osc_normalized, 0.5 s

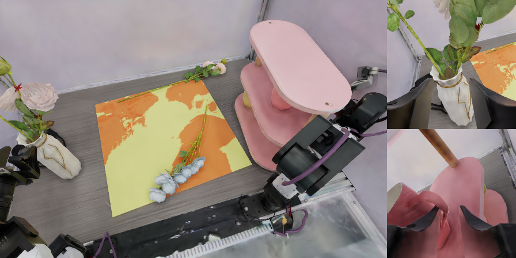R 253 -493 255, 100 8 5, 10 -80 -60, 26. L 238 343 285, 99 -14 10, -11 -97 -20, 49. Camera -124 -3 736, 55 -15 -82, -28 -96 0

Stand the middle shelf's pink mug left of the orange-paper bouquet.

[-0.001, -0.001, -0.002, 0.002, 0.000, -0.002, 0.40, 0.000, 0.000, 0.000, 0.000, 0.000, 0.000, -0.16]
